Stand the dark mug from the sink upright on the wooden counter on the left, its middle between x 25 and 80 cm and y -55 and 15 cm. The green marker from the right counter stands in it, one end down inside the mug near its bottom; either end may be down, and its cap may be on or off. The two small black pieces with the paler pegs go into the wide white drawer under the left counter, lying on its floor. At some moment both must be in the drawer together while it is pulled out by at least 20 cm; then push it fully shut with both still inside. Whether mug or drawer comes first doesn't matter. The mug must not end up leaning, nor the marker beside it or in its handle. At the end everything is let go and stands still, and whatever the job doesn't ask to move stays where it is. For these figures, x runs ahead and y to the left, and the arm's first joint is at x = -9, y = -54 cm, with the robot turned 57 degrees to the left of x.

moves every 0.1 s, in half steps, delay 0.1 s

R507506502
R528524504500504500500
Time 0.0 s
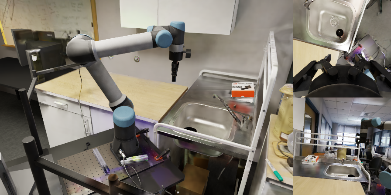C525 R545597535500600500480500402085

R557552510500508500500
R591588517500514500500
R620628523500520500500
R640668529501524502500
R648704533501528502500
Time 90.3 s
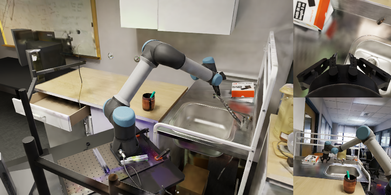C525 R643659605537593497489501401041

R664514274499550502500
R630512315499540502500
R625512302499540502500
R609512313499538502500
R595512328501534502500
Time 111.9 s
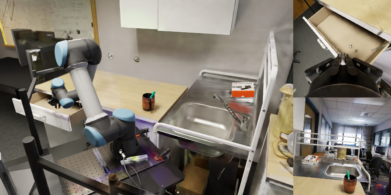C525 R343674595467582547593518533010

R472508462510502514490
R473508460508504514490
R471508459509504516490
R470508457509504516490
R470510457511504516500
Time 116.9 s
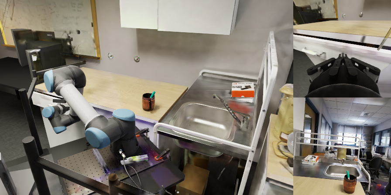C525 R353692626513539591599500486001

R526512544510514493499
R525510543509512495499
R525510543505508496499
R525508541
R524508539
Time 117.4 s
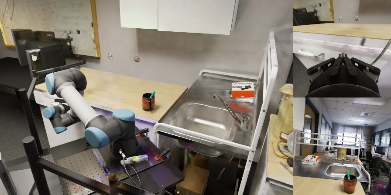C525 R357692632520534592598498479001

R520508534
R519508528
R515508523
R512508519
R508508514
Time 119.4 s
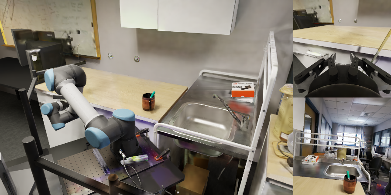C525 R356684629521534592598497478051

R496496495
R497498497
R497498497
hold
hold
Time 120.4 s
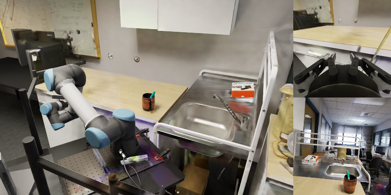C525 R355683628521533592598497478051

hold
hold
hold
hold
hold
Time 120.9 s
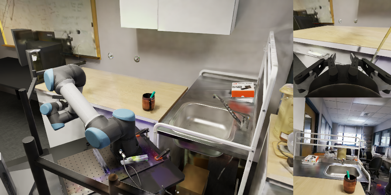C525 R355683628521533592598497478051

hold
hold
hold
hold
hold
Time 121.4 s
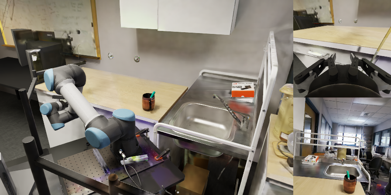C525 R355683628521533592598497478051

done
